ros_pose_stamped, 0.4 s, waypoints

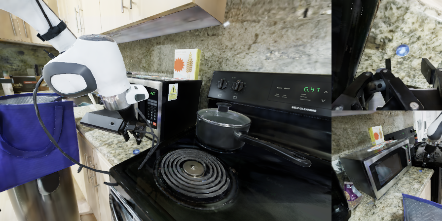R 571 -72 75, 34 14 -93, -38 92 0, 48. Camera 325 -461 329, 70 65 -29, 69 -72 5
pose: {position: {x: 0.5710, y: -0.0716, z: 0.0748}, orientation: {x: -0.193, y: 0.963, z: 0.037, w: 0.186}}
gripper: {position: 0.0481}

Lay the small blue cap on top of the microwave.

pose: {position: {x: 0.5917, y: -0.0544, z: 0.0180}, orientation: {x: -0.192, y: 0.963, z: 0.037, w: 0.186}}
gripper: {position: 0.0484}
